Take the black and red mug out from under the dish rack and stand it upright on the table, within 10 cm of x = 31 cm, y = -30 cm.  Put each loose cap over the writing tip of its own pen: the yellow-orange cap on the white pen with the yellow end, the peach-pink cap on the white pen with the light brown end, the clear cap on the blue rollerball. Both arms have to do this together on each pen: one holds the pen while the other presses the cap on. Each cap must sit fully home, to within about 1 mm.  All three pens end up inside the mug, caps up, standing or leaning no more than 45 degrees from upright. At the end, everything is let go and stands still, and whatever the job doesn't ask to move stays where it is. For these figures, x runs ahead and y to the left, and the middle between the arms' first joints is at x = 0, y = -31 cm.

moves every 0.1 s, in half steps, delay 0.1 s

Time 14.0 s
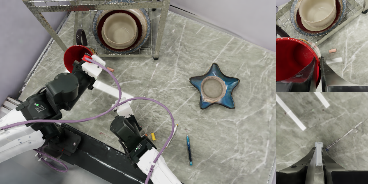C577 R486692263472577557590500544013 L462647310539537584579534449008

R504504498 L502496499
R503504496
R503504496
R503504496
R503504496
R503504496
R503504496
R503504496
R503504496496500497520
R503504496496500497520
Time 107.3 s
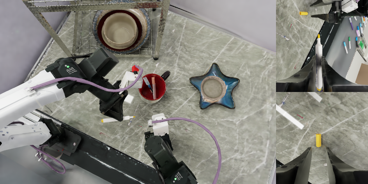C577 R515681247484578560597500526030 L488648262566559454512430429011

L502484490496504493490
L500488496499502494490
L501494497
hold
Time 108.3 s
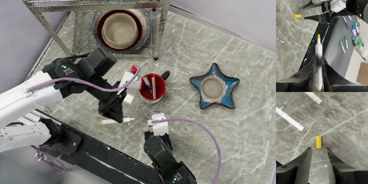C577 R515681248484578561597500525030 L489645260568555451507429430011

L499506503
L498506501
L498506501
R498514501 L505506511492498502490
R496528502 L514506520486500503490
R494552505 L531506541471500501490
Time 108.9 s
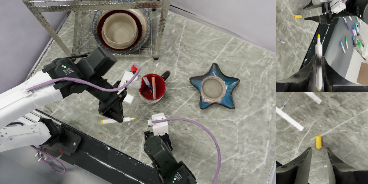C577 R515681248484578561597500525030 L489646261568554451507428430011

R496572506 L545500556458502496490
R499566503 L553492554459502493490
R497546504 L552486542463504492490
R495516507504500505500 L538480515473506491490
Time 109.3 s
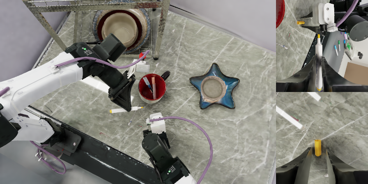C577 R515691248486580559597499525030 L496649271569547445511418443011

R495504507504500505500 L530476501482506491490
R500506500 L514480493488504495490
R504508494 L509482491491502495490
R505510491 L506486495492502497490
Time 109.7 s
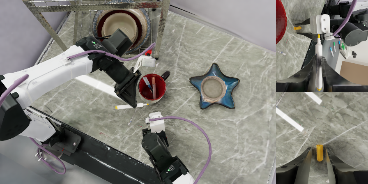C577 R513691250484577561597500525030 L500648273569542441508415448011

R504510489 L506488495492502497490
R504510489 L505488496494502496490
R503508492 L505488496495502498490
R502506495498500501470 L505490497
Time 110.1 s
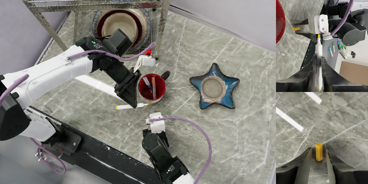C577 R514692249484578561597500525030 L500647273570541441507414449011

R501502497500500500470 L504494498
R500502496500500500481 L500498496
R500502496498498501490 L497502495
R503504496498500501490 L497502495
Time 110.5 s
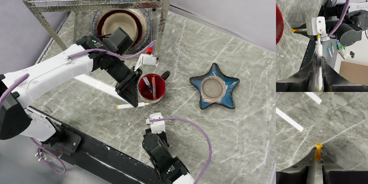C577 R514692249484577561597500525011 L501646273570539440506414450011

R502504495497500499490 L498502496
R500494496
R502484495
R504464498499494498490
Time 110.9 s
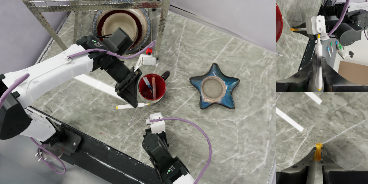C577 R514692249484577561597500525011 L500646273570539440506413451011

R504442503503488496490
R501426520508474494490
R498416537516462492490
R499414547522452489490
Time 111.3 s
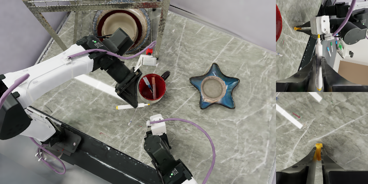C577 R515688248482578559595499531011 L500646272569539440506413451011

R498418546522446487490
R498418546524440486490
R494414547525438488490
R495412549527436487490
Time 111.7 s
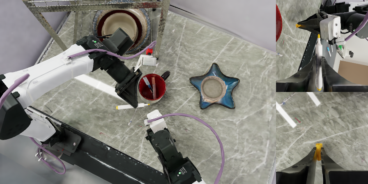C577 R517681252474576560586491549011 L500646272569539440506413451011

R492410548528436489490
R492410546528434489490
R492410544528434489490
R492408542528434489490
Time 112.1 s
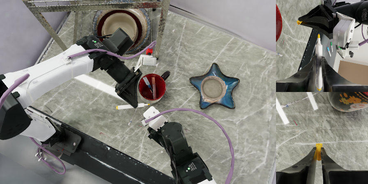C577 R518673258463573557570482569011 L500646272569539440506413451011

R492410539528434489490
R492412537528434489490
R494418534525434488490
R493424532524434486490
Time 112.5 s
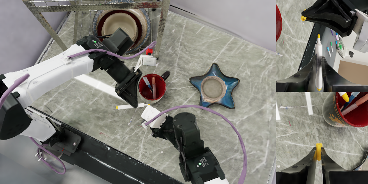C577 R519663264452569554549470582011 L500646272569539440506413451011

R494428529522432487490
R493430528522434487490
R495434522520438490490
R494444514517448494490
